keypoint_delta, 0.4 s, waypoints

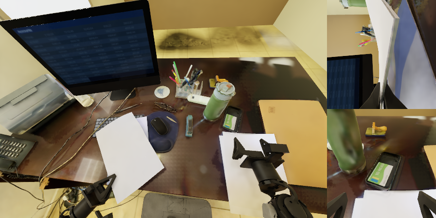R 289 469 121, 10 34 93, 99 -1 -10, 89. L -249 528 1, 65 9 75, -6 100 -7, 4. Camera 586, -7 85 51, 100 8 0

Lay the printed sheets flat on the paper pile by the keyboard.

L499520497500524496503484500
